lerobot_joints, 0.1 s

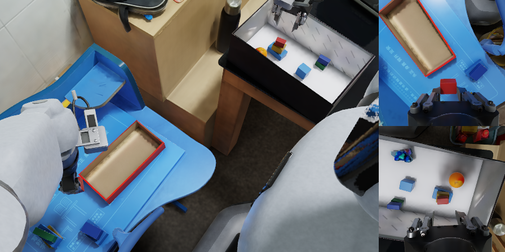R joints -64 -30 6 114 15 -11 -58, 294 -505 123, 2 -17 -99, 99 10 0, 44. L joints -69 -75 126 -102 -42 8 40, 465 165 105, 8 11 -99, -78 63 0, 32. Camera 126 184 912, 24 -33 -91, -81 -58 0
{"right_j1.pos": -64.2, "right_j2.pos": -29.6, "right_j3.pos": 5.5, "right_j4.pos": 114.3, "right_j5.pos": 15.1, "right_j6.pos": -10.5, "right_j7.pos": -58.4, "right_grip.pos": 49, "left_j1.pos": -69.3, "left_j2.pos": -75.3, "left_j3.pos": 126.4, "left_j4.pos": -102.0, "left_j5.pos": -42.3, "left_j6.pos": 8.2, "left_j7.pos": 40.2, "left_grip.pos": 36}

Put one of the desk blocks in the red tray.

{"right_j1.pos": -64.2, "right_j2.pos": -29.6, "right_j3.pos": 5.5, "right_j4.pos": 114.3, "right_j5.pos": 15.1, "right_j6.pos": -10.5, "right_j7.pos": -58.4, "right_grip.pos": 47, "left_j1.pos": -65.1, "left_j2.pos": -74.6, "left_j3.pos": 123.8, "left_j4.pos": -99.5, "left_j5.pos": -30.9, "left_j6.pos": 1.4, "left_j7.pos": 38.4, "left_grip.pos": 28}
